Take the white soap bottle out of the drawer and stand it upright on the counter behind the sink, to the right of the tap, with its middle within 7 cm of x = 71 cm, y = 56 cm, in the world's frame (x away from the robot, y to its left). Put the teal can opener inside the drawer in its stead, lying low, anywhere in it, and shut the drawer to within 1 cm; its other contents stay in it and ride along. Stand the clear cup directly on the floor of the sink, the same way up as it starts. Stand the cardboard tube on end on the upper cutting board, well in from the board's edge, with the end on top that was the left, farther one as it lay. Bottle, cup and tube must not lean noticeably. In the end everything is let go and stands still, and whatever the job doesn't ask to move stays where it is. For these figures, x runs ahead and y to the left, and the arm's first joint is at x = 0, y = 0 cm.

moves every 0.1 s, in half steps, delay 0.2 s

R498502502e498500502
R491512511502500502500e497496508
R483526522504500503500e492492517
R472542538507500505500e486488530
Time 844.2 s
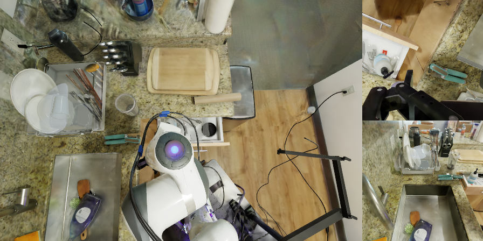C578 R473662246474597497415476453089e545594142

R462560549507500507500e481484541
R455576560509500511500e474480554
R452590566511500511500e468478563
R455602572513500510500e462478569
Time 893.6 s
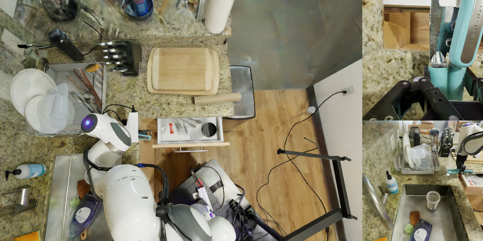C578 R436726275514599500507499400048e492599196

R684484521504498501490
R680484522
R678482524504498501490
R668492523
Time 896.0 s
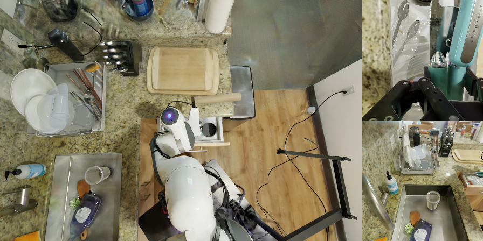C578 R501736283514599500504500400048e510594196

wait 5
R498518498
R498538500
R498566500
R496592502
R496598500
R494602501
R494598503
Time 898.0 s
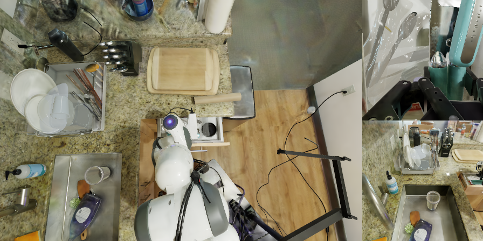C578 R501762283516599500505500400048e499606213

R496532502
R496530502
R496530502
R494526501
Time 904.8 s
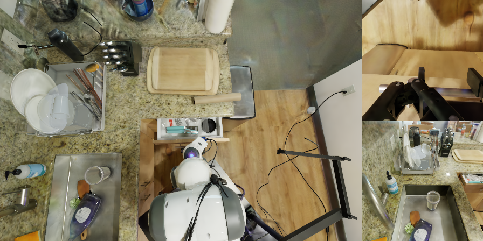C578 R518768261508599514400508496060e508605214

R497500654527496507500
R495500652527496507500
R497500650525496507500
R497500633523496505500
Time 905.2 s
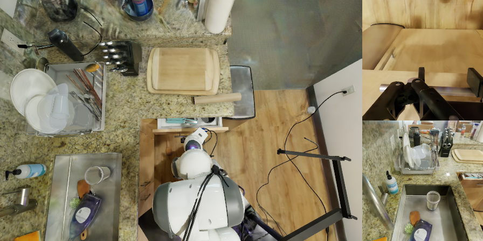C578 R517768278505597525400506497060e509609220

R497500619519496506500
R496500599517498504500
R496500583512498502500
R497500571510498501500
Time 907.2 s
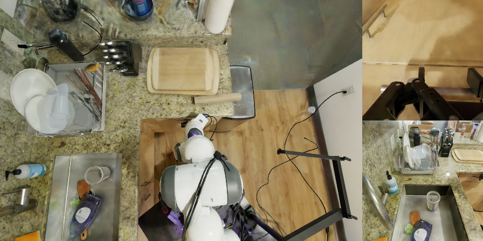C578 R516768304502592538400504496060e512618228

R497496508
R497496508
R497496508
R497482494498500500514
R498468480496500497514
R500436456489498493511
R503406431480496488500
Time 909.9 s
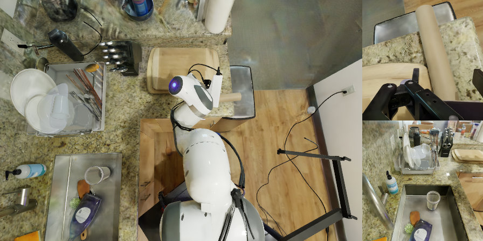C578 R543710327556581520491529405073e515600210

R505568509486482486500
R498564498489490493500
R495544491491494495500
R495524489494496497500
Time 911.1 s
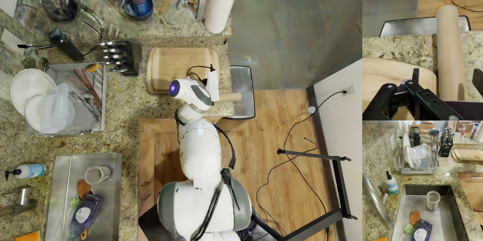C578 R546720334562575523511522403073e512607218

R499500490
R499498494
R500496496
R498494496
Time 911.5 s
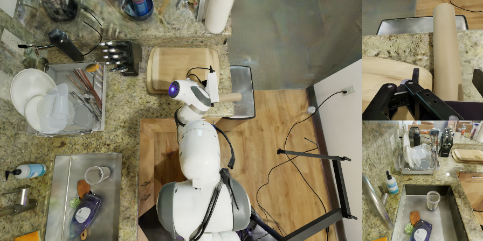C578 R546721332563575522511520403073e512607218

R498494496
R498494496
R500496496
hold
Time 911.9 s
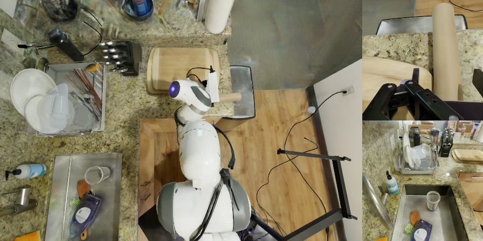C578 R546721332562575522510520403073e512607218

hold
hold
hold
hold
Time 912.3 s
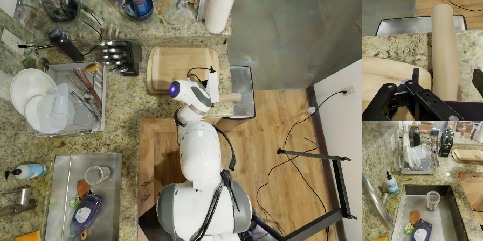C578 R546720331562575522510520403073e512607218

hold
R498520502
R499538504
R499552504
R499560508
R500560512
R502552516
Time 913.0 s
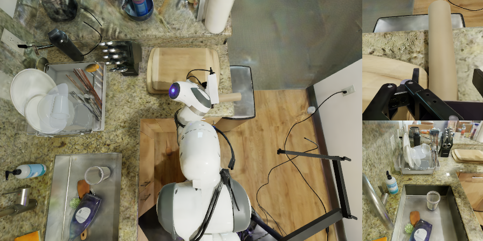C578 R546723330562576521510519402073e512607218

R504542518506500497500
R504534520508500497500
R503530522508500497500
R503530522508500497500
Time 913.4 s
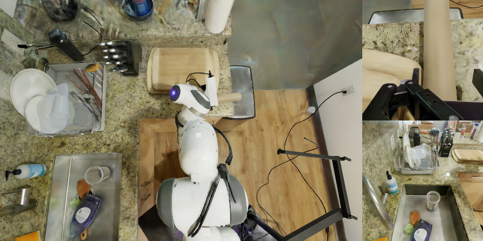C578 R546730329561577520510517402073e511610221

R505530522508500497500
R505530524508500497500
R505524524508500497500
R505518524508500497500
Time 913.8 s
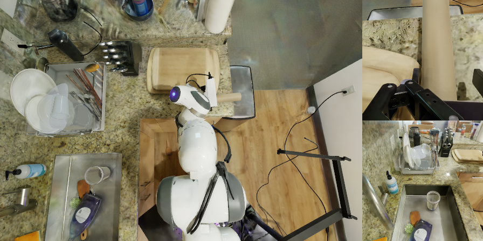C578 R546733329561577520510517402073e511611222

R505512526507500495500
R505510526507500495500
R505510526507500495500
R505510526507500495500
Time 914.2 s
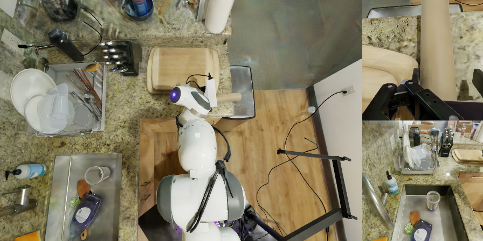C578 R546734329561577520510517402073e511611222

R503512522506500497500
R502510516
R501506510
R501500506
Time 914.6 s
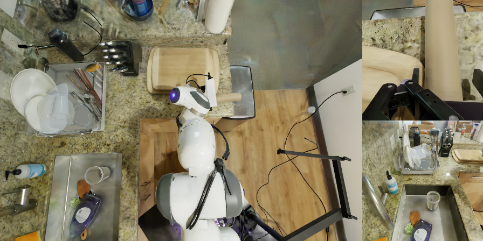C578 R546735331562576522511519402073e510613224

hold
R500496498
R500498496
R499498494
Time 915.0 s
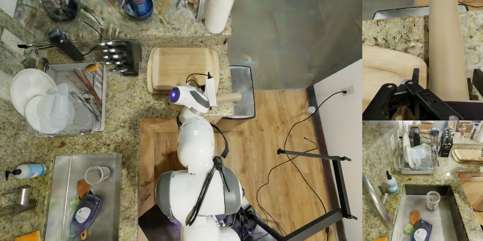C578 R546735332562575523511520403073e510614225

R499498494
R499498494
R499498494
R499498494
R499498494
R499498494500500500460
R499498494500500500460
R499498494500500500460
R501498496500500500460
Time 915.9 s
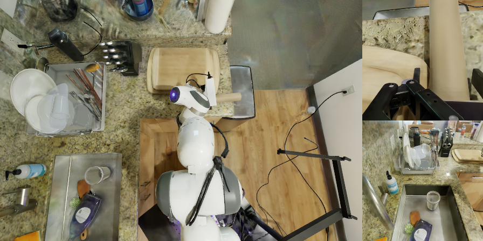C578 R546735332562575523511520403066e510614225

R501496496500500500460
R501498496500500500460
R500498498500500500460
R500498500500500500460
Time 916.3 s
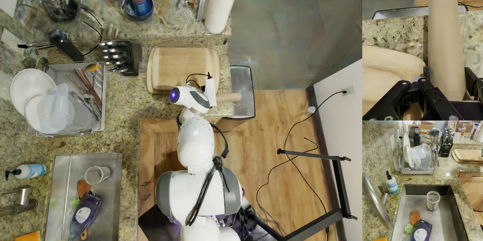C578 R546736332562575522511520403049e510614225

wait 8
R500480500
R500460500
R495420505503504506490
R489388507503506512490
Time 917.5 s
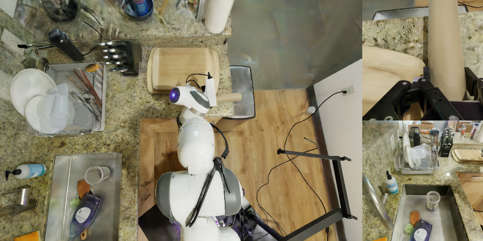C578 R546734332562575523511521403049e510613224

R476372515505512526490
R461370523509518537490
R448388537512522549490
R441408548513526557490
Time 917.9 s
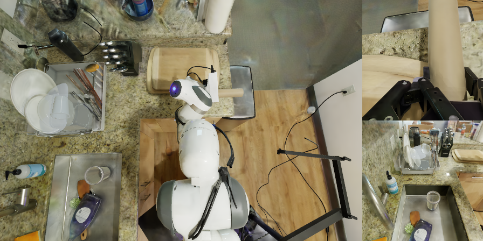C578 R545722335559577525507526404049e511608219

R439430558516526563490
R437444564516526564490
R436452570518526564490
R433452575520526566490
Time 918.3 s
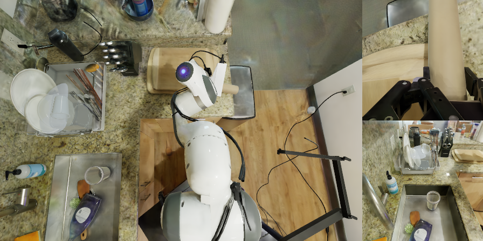C578 R535704341537589527482535408049e516603213

R431452579522526566490
R432450581522526566490
R432450583524524565490
R432452585524524565490
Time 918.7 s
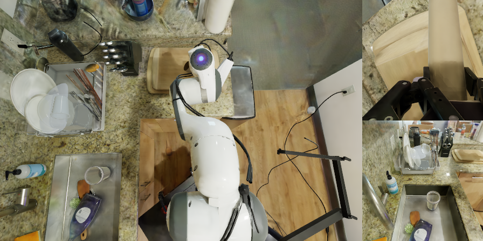C578 R525695350511593534456535418049e519603213

R434454587524526565490
R437456589524526565490
R437458591526526565490
R437458593526526565490
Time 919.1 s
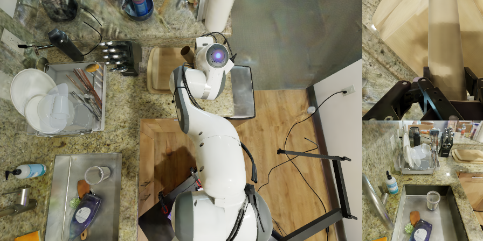C578 R515686359487588546433526430049e521603214

R443476590524524560490
R448490587523520554490
R460522580517516542490
R467548575514510532490
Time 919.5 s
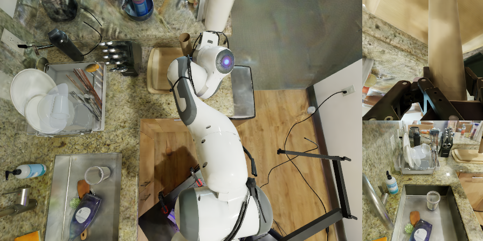C578 R505679368469575559418510444049e523605217

R482556563511506521490
R493552553508502513490
R501532542507500507490
R504512536507500505490
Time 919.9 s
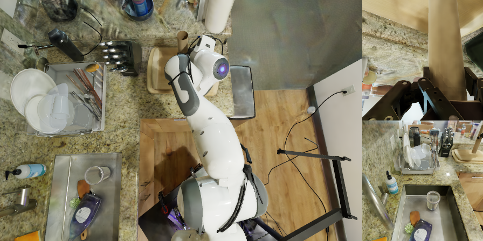C578 R499684375464567564414501450049e524610222

R506500530507500505490
R503498526507498505490
R503500524505498505490
R503504522505498505490
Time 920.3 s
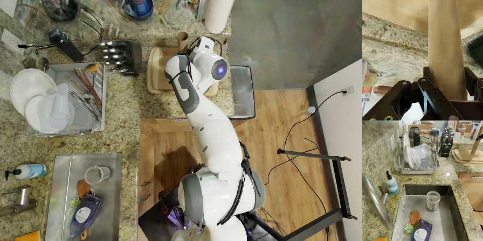C578 R499687377464567565413501450049e525613225

R504506520
R504506514
R501504508
hold
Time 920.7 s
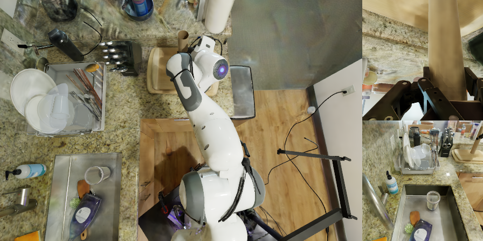C578 R499687379462565566413500450049e525614226

R496496500
R498496496
R500498496
R499500494
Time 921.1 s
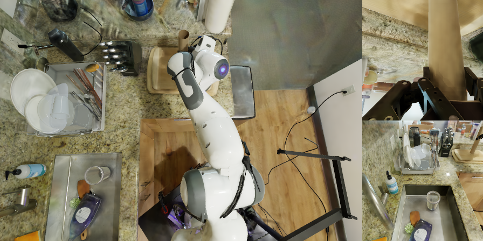C578 R499687380461564567413500450049e526615227

R499500494
R499500494
R499500494
R499500494
R499500494
R499510494
R499518494
R500524496
R501522496
R502522500
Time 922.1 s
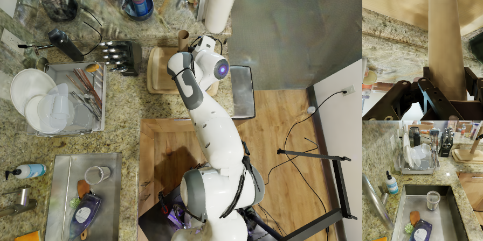C578 R499688380461564566414500450049e526616227

R502522502
R502524502
R502526504
R504522503
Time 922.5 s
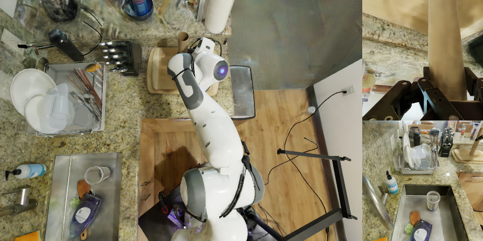C578 R499690379461565566414499449048e526616227

R504516503
R506510503
R506506503
R506506503
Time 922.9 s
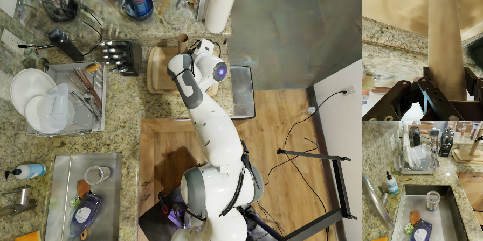C578 R499693379461565565414499449048e526617228

R504506503
R502506502
R502506500
R502506500
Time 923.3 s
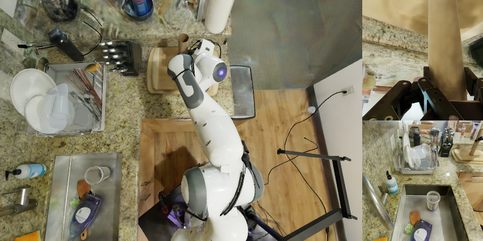C578 R499693379461564566414500450048e526617228

R500506500
R500506500
R500506500
R500506500
R500506500
R500506500
R500506500
R500506500500500500532
R500506500500500500532
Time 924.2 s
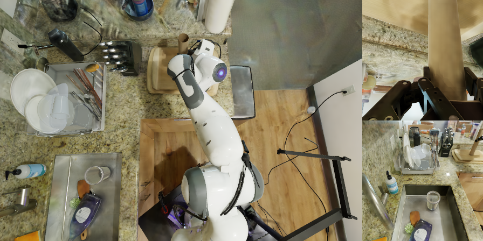C578 R499693380461564567414500450048e527617228

R502506500500500500532
R502498502500500500524
R500482502502500500516
R498474502502500502507
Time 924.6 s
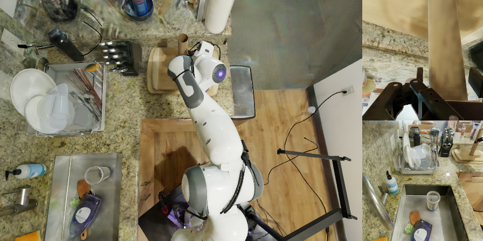C578 R499696379462565566414500450068e527618229

R498474502
R498478500
R496486499
R498494496
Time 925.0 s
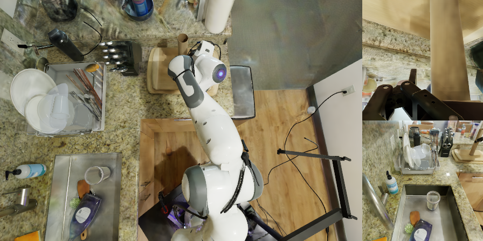C578 R500695380462564566413500450080e527618229

R498500496
R497504494
R497504494
R500504496
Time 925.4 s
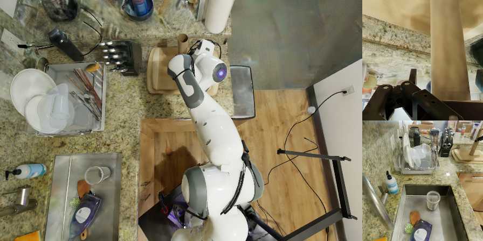C578 R500693380462564567413501450080e527617229

R500502496
hold
hold
hold
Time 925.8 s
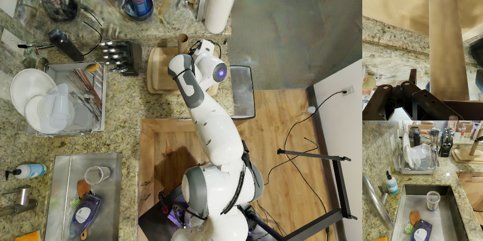C578 R499693380461564566414500450080e527617228

hold
R508494485
R517490472
R531478444
R544468420
R557458394
R565452375501498494500
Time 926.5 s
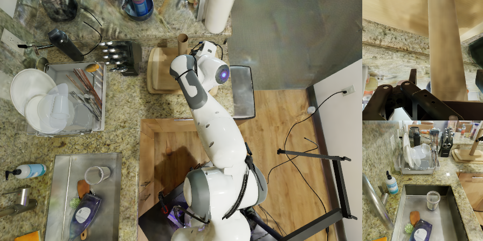C578 R502692376461564566413498451080e528614226

R559456378499498494500
R552460385499496492500
R535472411499496494500
R524482435501498494500
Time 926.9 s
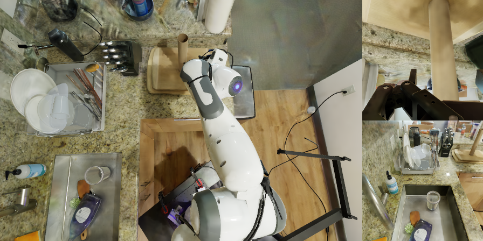C578 R511685363461563567413497451080e531604214

R511490460
R503496479
R501498492
R502496498
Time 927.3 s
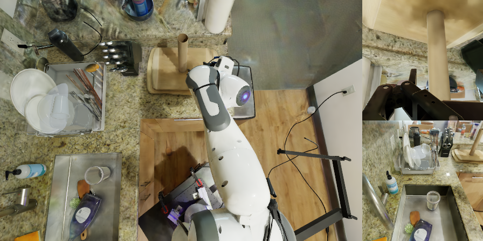C578 R515682353462564566413498451080e530598206

R504494501
R504492503
R502492504
R502494504
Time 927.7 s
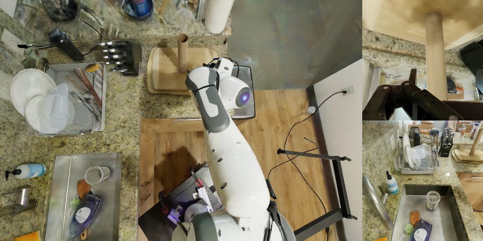C578 R514683352462565566413499451080e530597205

R500496502
hold
hold
hold
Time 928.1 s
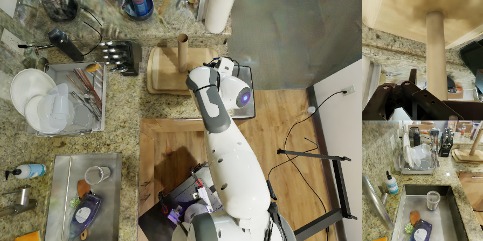C578 R515682352462564566413500450080e530597204

hold
hold
hold
hold
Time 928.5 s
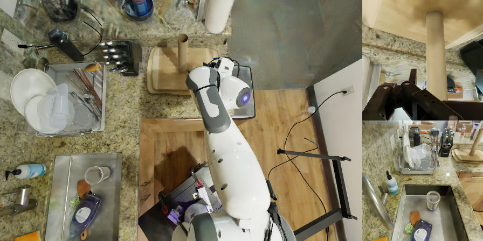C578 R515682352462564566413500450080e530597204

hold
hold
hold
hold
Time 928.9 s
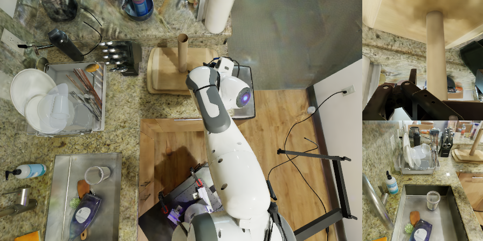C578 R515682352462564566413500450080e530597204

hold
hold
hold
hold
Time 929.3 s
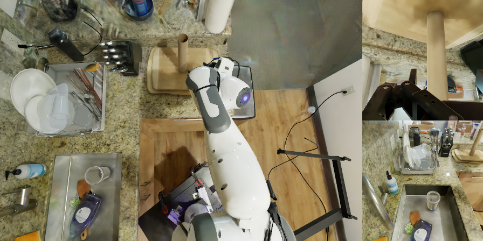C578 R515682352462564567413500450080e530597204

done
